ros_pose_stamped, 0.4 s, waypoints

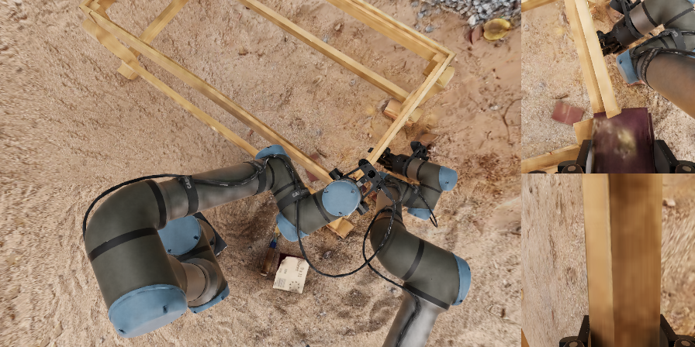R 737 120 122, -10 76 -64, 18 -62 -77, 53. L 449 59 478, 44 2 -90, -7 -100 -6, 56. Camera 69 14 1554, 19 22 -96, 76 -65 0
right_pose: {position: {x: 0.7365, y: 0.1199, z: 0.1224}, orientation: {x: -0.899, y: -0.102, z: 0.006, w: 0.425}}
right_gripper: {position: 0.0533}
left_pose: {position: {x: 0.4487, y: 0.0592, z: 0.4778}, orientation: {x: -0.974, y: 0.041, z: -0.224, w: 0.021}}
left_gripper: {position: 0.0559}

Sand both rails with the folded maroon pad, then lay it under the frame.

right_pose: {position: {x: 0.7366, y: 0.1199, z: 0.1224}, orientation: {x: -0.899, y: -0.102, z: 0.006, w: 0.425}}
right_gripper: {position: 0.0125}
left_pose: {position: {x: 0.4683, y: 0.0633, z: 0.4742}, orientation: {x: -0.978, y: 0.040, z: -0.204, w: 0.023}}
left_gripper: {position: 0.0152}
